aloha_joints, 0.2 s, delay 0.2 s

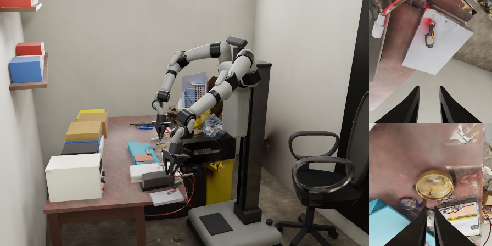R joints -76 31 -98 -87 -111 -35 8, 412 -90 56, 16 23 -96, -87 50 -2, 8. L joints -69 39 -80 -35 -64 -44 -13, 526 435 113, 31 15 -94, -43 90 0, 22. Camera 925 1694 822, -33 -88 -34, -94 35 0
[-1.211, 0.673, -1.393, -0.619, -1.121, -0.766, -0.226, 0.25, -1.318, 0.547, -1.717, -1.514, -1.941, -0.608, 0.135, 0.09]

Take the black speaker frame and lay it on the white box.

[-1.211, 0.673, -1.393, -0.619, -1.121, -0.766, -0.226, 0.25, -1.431, 0.594, -1.775, -1.690, -2.053, -0.539, 0.070, 0.00]
